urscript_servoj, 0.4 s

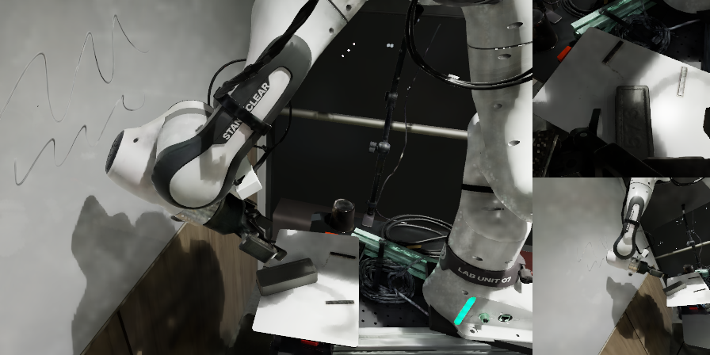R joints 7 20 11 -118 -13 92 -8, 367 70 184, -62 -39 -68, -54 84 2, 88. Camera 228 593 683, 25 -80 -55, -96 -29 0
servoj([0.1239, 0.3503, 0.2000, -2.0658, -0.2345, 1.6053, -0.1360])
rq_move(2)

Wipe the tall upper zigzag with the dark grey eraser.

servoj([0.1189, 0.4166, 0.1869, -2.1060, -0.2613, 1.7150, -0.1227])
